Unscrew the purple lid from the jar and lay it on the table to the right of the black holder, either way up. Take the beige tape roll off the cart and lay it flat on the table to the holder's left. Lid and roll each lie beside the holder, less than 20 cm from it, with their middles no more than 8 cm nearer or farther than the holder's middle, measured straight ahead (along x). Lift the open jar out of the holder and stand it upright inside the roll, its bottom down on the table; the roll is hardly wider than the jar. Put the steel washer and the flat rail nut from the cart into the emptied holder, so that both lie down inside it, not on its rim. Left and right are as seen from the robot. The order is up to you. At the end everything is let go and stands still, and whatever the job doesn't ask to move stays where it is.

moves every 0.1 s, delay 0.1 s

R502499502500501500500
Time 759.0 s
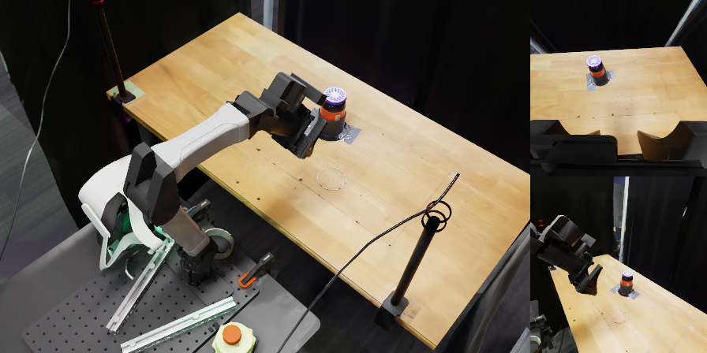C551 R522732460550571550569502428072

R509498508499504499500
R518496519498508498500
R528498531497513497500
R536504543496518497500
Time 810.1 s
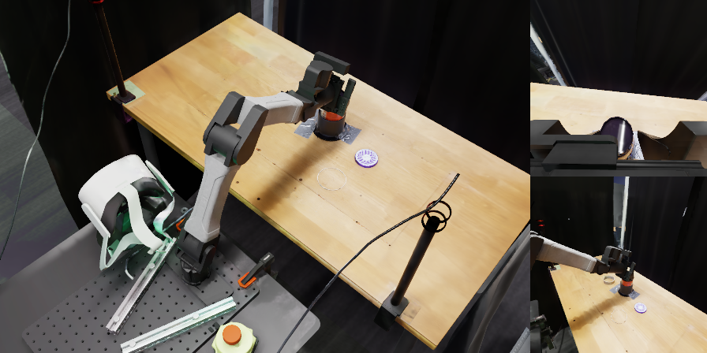C551 R551752523552538577583500444072

R502497508
R501498506
R498501503
R498503501
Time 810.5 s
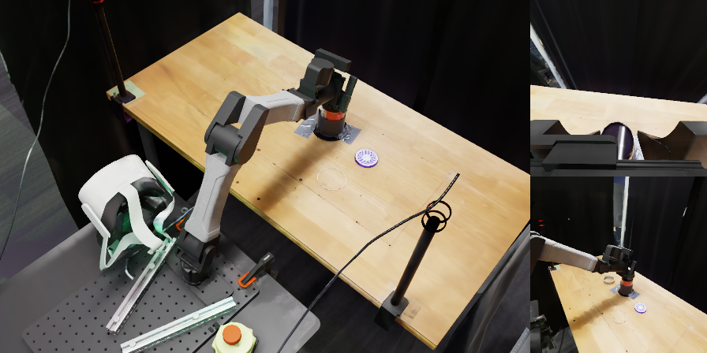C551 R552750525552536578583500445072

R498504500
R499504499
R499503498
R499502499
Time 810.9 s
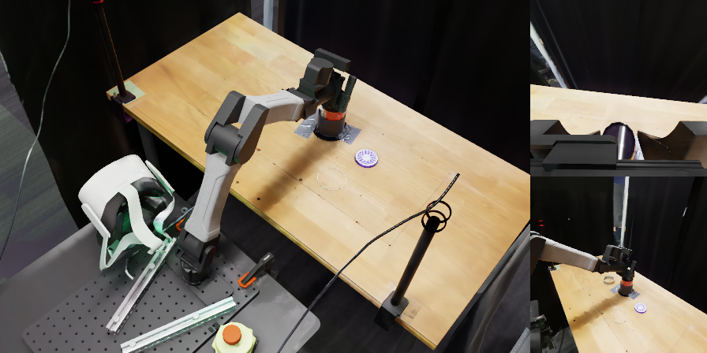C551 R552751525551537577583500445072

hold
hold
hold
R500500500500500500460
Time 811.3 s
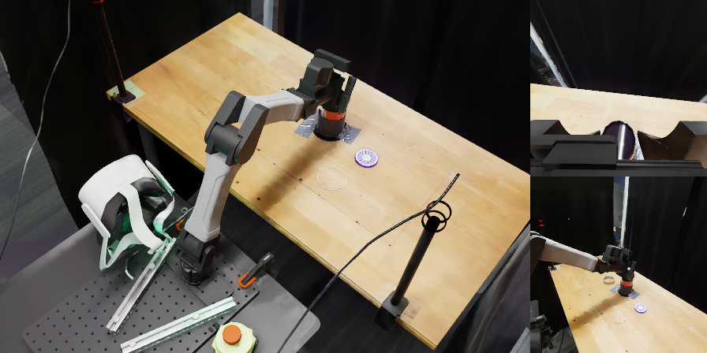C551 R551751525551538577583500445066

R500500500501500500460
R500500500500500500460
R502500499500501499460
R502500499500500499460
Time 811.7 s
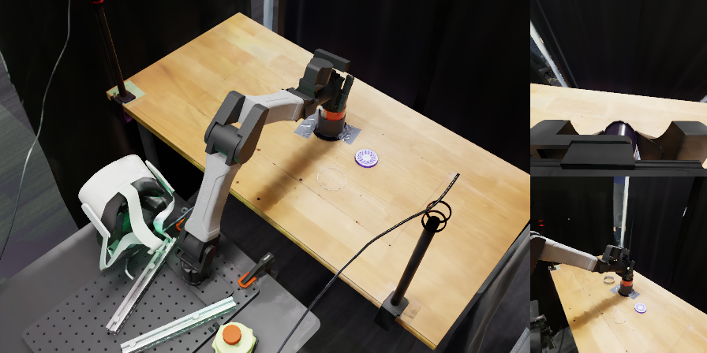C551 R551751525551538577583500445057

R502500499500500499460
R502478499
R501456499
R501435499
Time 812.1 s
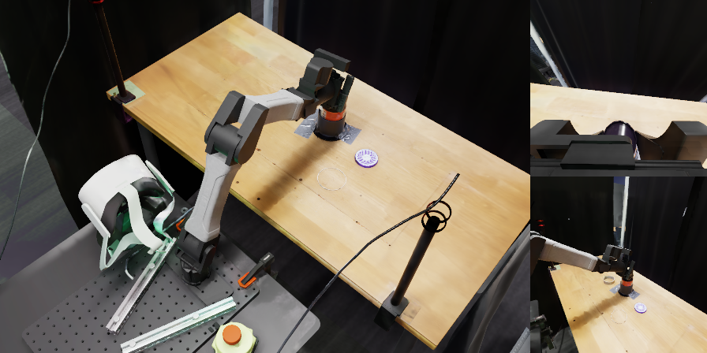C551 R551750525550542576583501445057

R502414500503500497490
R503421501506500495490
R502435501507500494490
R501452500507500494490
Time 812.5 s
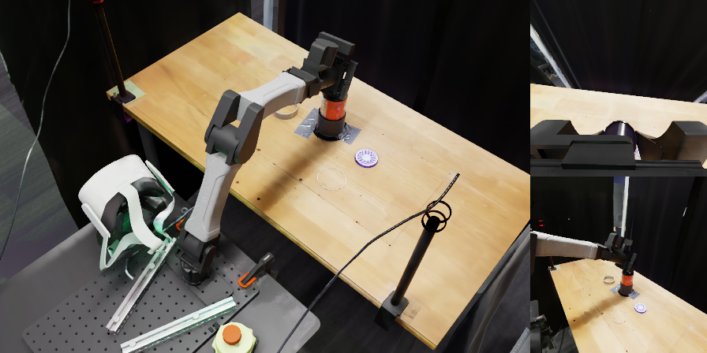C551 R551741525549546574583501445057

R501456500508500494490
R503454501509500493490
R503454501509500493490
R502454502508500493490
R501456502508500493490
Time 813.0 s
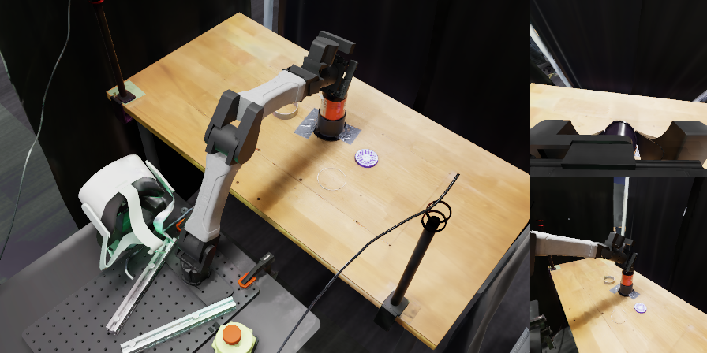C551 R551740525548547574583501445057

R502459502508500493490
R503464501508500494490
R503473503506500494490
R503484504505500496490
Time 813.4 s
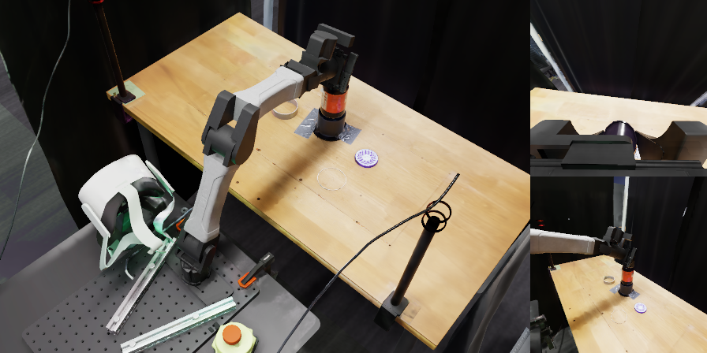C551 R550731524550541576583501445057

R503495505503500497490
R504501504
R503503503
R503504503
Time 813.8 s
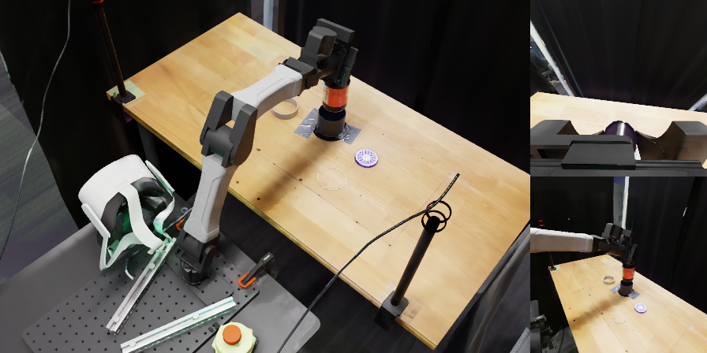C551 R551729525551539577583501445057

R502506502
R501508501
R501509500
R500510500
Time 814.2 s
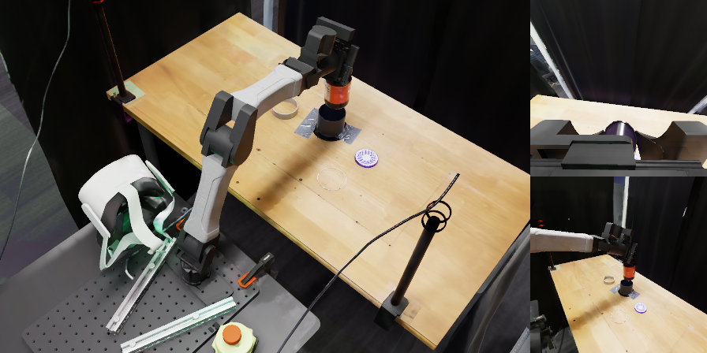C551 R551728525552536578583500445057

R500511499
R500511500
R487511507495498498490
R473511514492496494490
R466510518490495492490
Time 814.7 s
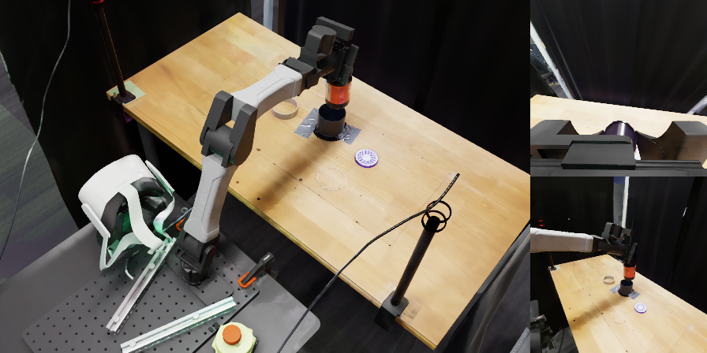C551 R551728526553537577583497444057

R456508523489492491490
R455504523489492490490
R462504518489494489490
R467507514488496489490
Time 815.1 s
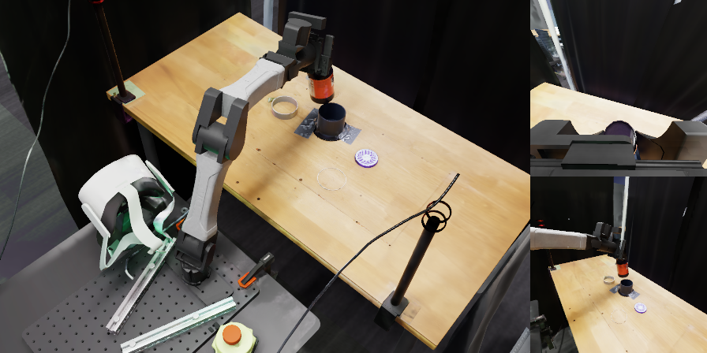C551 R533729537548537580588483455057

R469510513488497488490
R475512510488498489490
R474519512488498490490
R473527514488498491490
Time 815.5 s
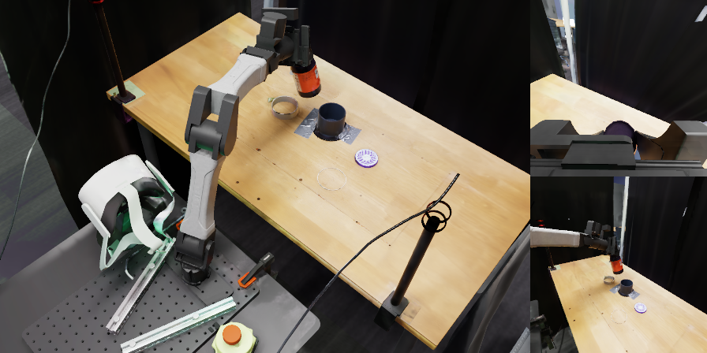C551 R523729541548537580588472461057

R481529511489499493490
R481535512490499494490
R483537511491500494490
R486534509492500494490
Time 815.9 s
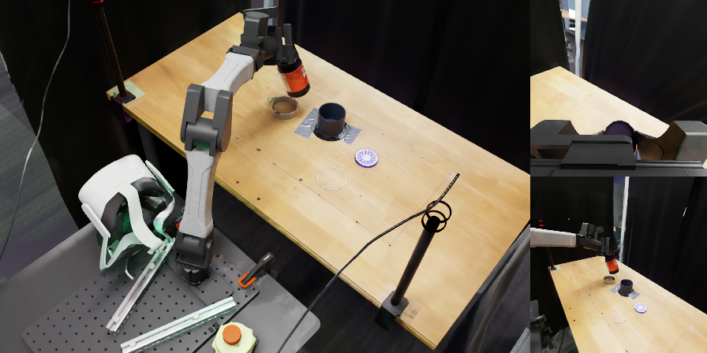C551 R515734545547539579587465465057

R488535508492500495490
R491534506493500496490
R494533504493501496490
R496531502493501496490
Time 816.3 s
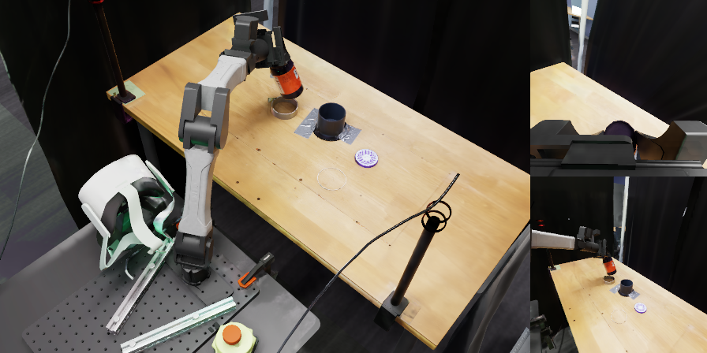C551 R510739548547539579587462468057

R498530501494501497490
R498528500494501497490
R498528499494501498490
R498529500494501498490
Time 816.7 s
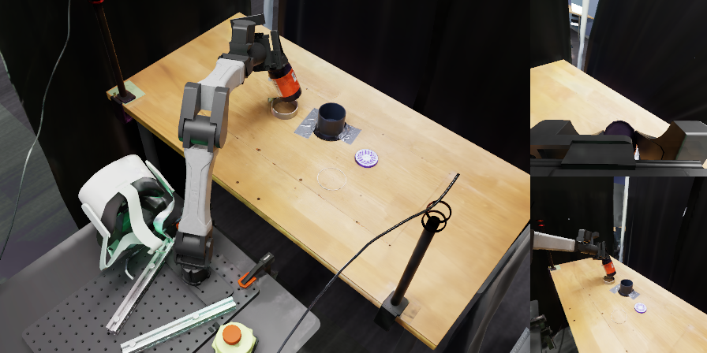C551 R509742549548539579586461467057

R498529500494501498490
R498528499494501498490
R498526498494501498490
R499523498494501498490
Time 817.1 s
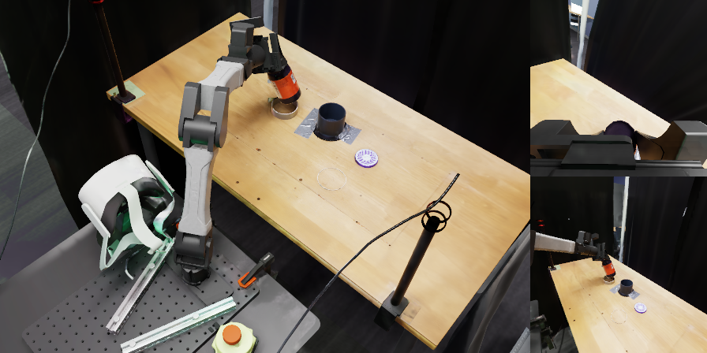C551 R509744549548539579586460467057

R500521498494501499490
R500520498494501499490
R500520498494501499490
R500518498494500499490
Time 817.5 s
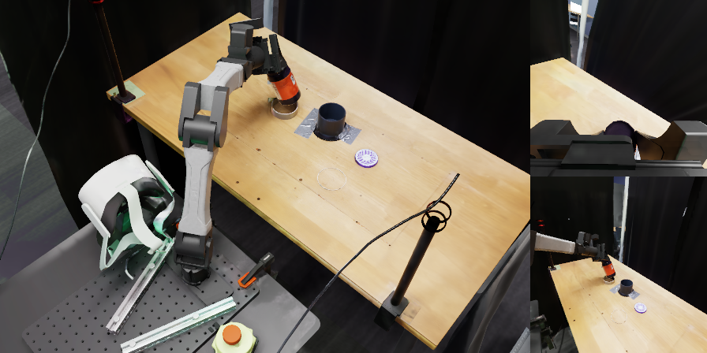C551 R509747549549540578585459467057

R499514498496500499490
R499507498
R500502498
R500501498
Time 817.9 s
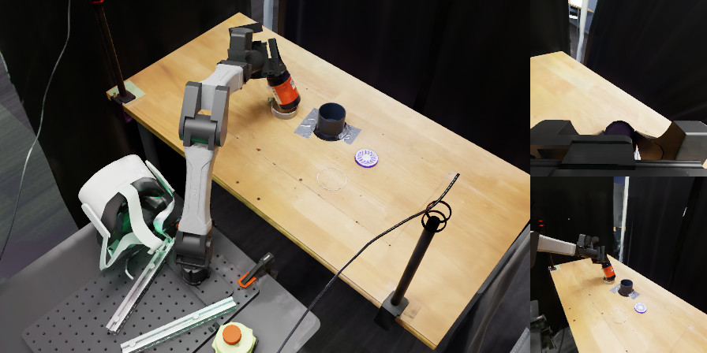C551 R508749549549541577585458468057

R501501498
R501501498
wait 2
R496501501
R491501503
R490501503501500504490
R489502504502500507490
R496502502504500512490
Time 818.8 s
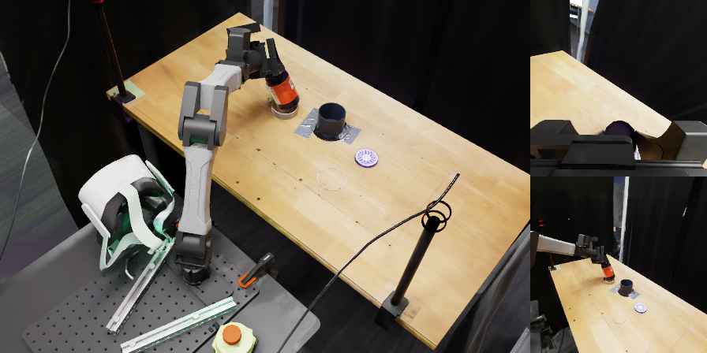C551 R507749549549541577585458469057

R502502499506500516490
R505503498507499520490
R508503495507499521490
R511504493507499521490
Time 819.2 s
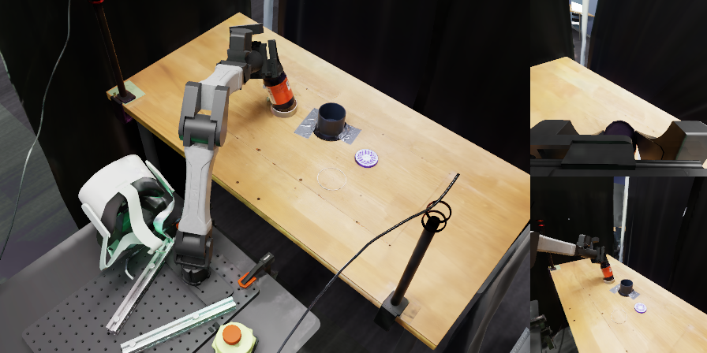C551 R508751549544543579590472466057

R509503493507499520490
R504500495507498518490
R499500495504497515490
R497501494504497514490
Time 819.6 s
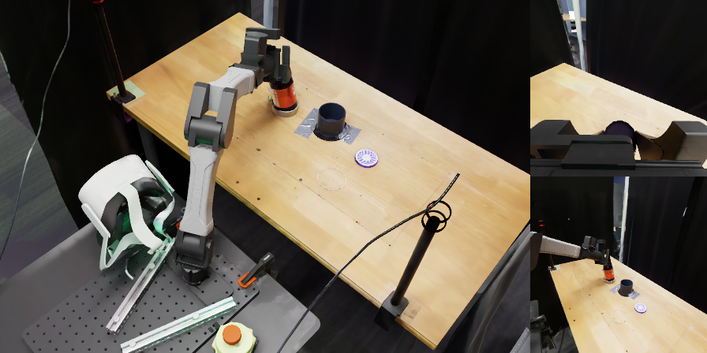C551 R513752548541543580591482463057

R497503494503497514490
R498504493504497515490
R498506493504497516490
R496505493503497514490
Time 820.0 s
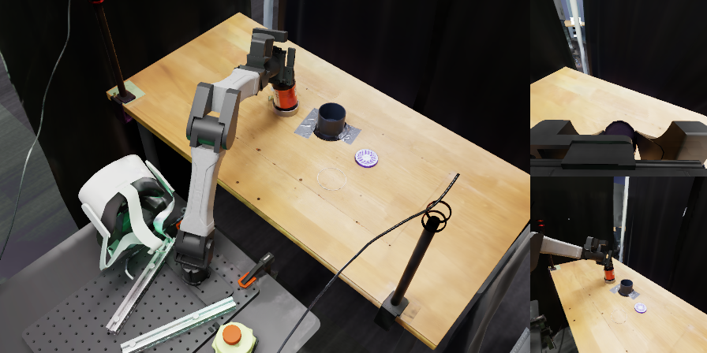C551 R515752548538542582592490462057

R494505494501497512490
R492504495500497510490
R491504495499498509490
R491504495499498509490
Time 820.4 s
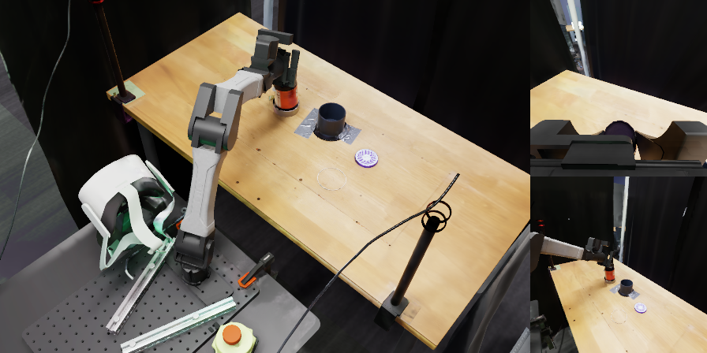C551 R516752547537542583592492462057

R491504495499498509490
R491504495499497508490
R491504495498498506490
R492503495498498505490
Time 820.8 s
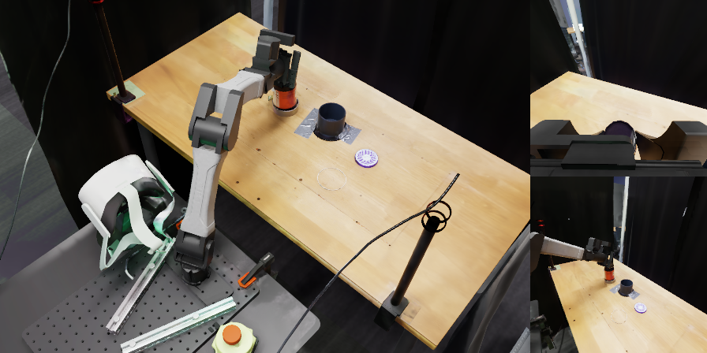C551 R515752547535542584593498463057

R494503496497498503490
R496503497498499501490
R498502498
R500502498
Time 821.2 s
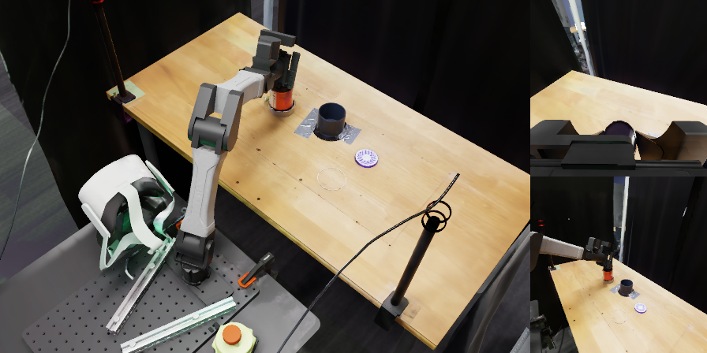C551 R514752546532544584593500464057

R500502499
R501502499
R501502499
R502501499
R502502499
R502502499
R501501499
R501502499
hold
R501502499499500500517
R501501500499500500517
R501501500499500500517
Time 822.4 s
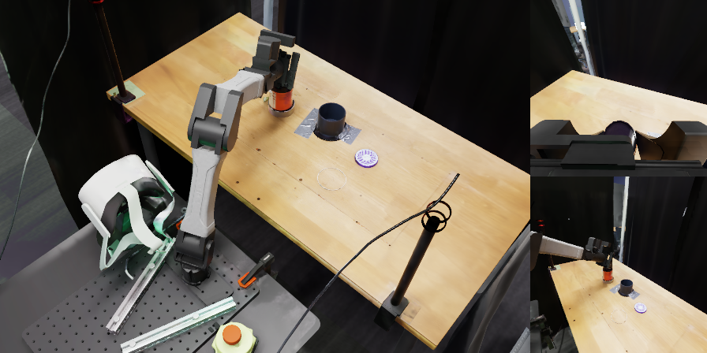C551 R514752546532544584593500464074

hold
R500502500
hold
hold
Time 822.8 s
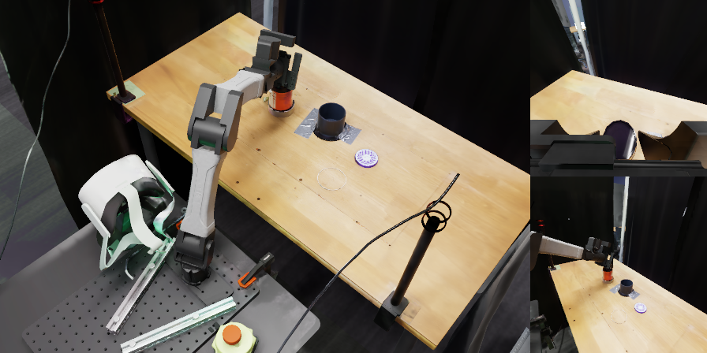C551 R514752546532545583593500464074

R495499487
R489496474
R486495467
R484494467498497499460
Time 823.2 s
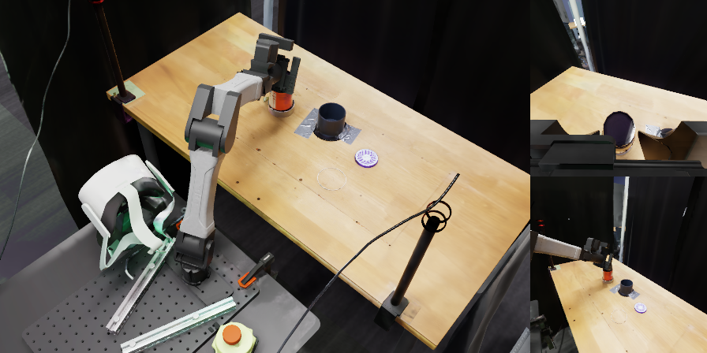C551 R510752537531548582593500464067

R483496469495495498460
R481502470492494498473
R477513466486492499495
R472522464480490500510
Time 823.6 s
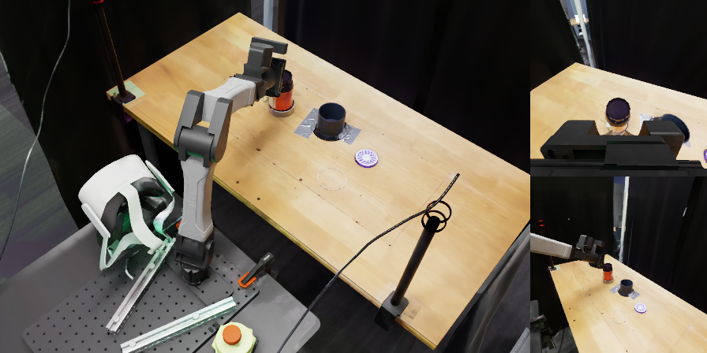C551 R507748529531550581594496467036

R474525471481491501500
R472528468479489501500
R470530464477488501500
R474526468481490501500
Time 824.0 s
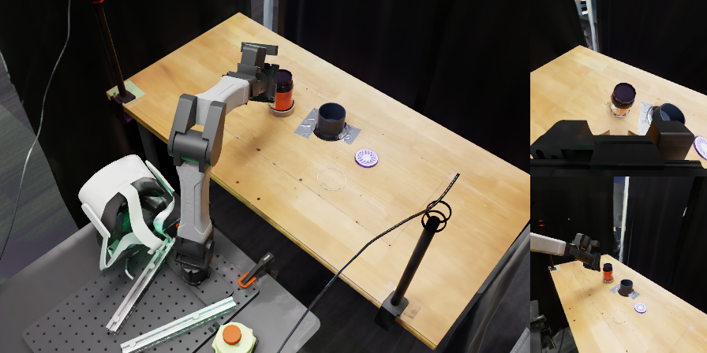C551 R500752520525565572597489477035

R471524465480489501500
R470524463478488501500
R475522468481490501500
R474523465479490501500
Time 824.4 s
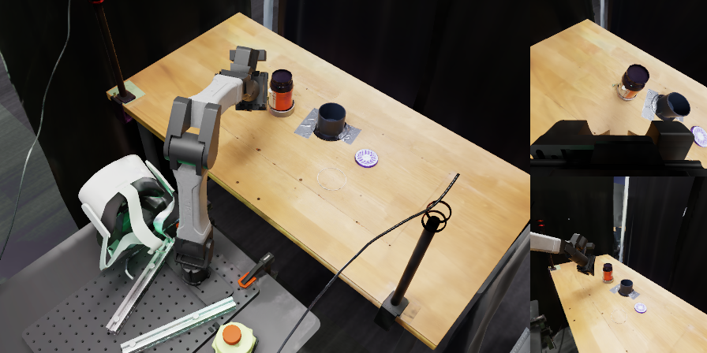C551 R494756512519575563598486487035

R473523462478490501500
R477519467482491501500
R476518465481490500500
R475518462479490500500
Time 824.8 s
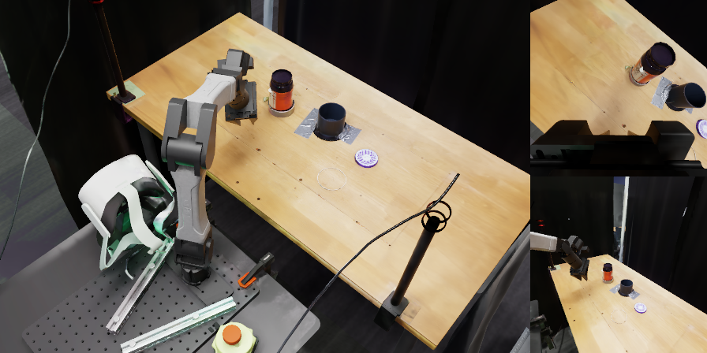C551 R486760503512586549599485501035

R479517467482492500500
R478519463480491500500
R478519460478491499500
R483517465481493498500
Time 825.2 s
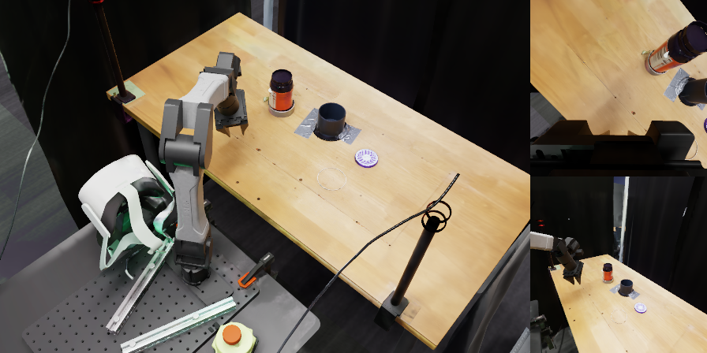C551 R478763494508593535598487513035

R481518462479492498500
R480520460478491497500
R484519465481493497500
R482521462479492498500
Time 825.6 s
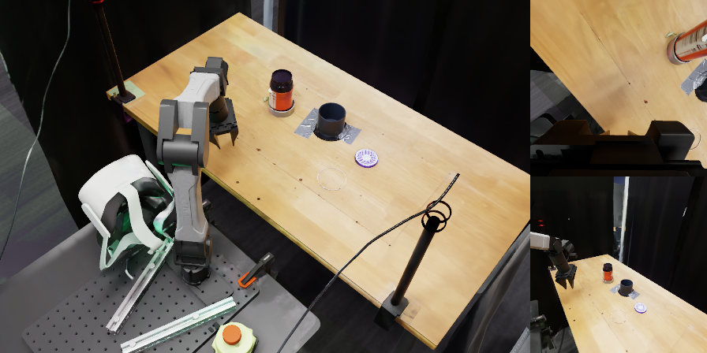C551 R471765485506598521597489523035

R482521459477491497500
R486520465480493497500
R483522462478492497500
R482525460477492497500
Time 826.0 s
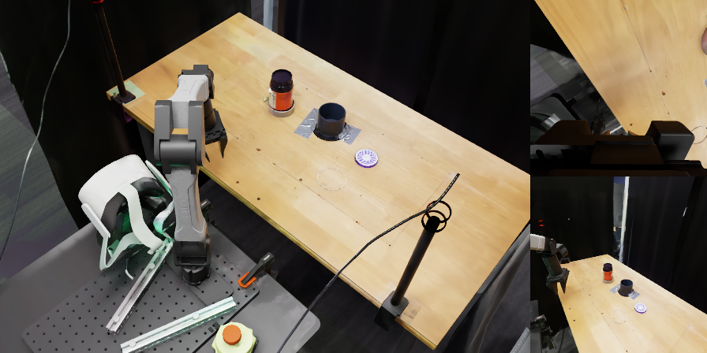C551 R466767478506599509594492532035

R483526462478493497500
R480528460479493497500
R479527461480495497500
R478527462482495497500
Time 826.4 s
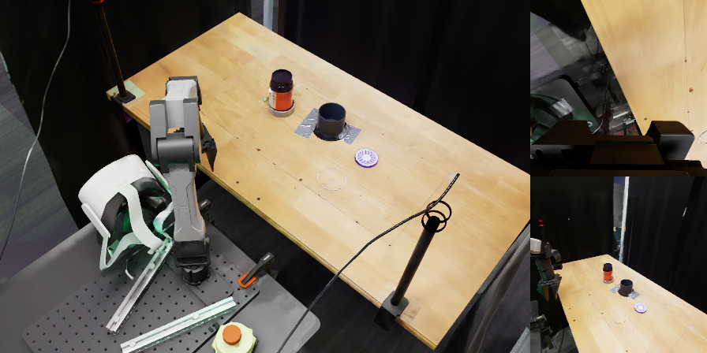C551 R458772467507599491590497544035

R483524469485498497500
R485523473488500498500
R486521477490502498500
R485521478491502498500
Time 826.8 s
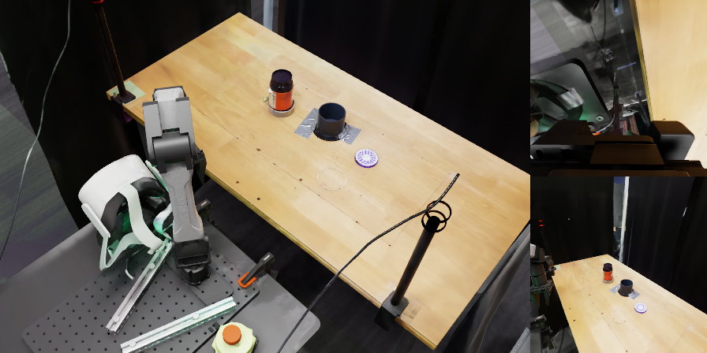C551 R453775459510598483587499549035

R485520481492503499500
R488519484493503499500
R490518487494504499500
R490518488495503499500
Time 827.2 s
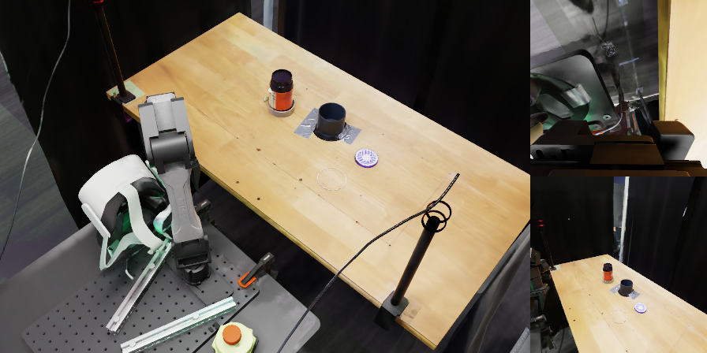C551 R451777456512597480587500549035

R489518489495503500500
R489518490496503500500
R489518491496503500500
R490518493496503501500
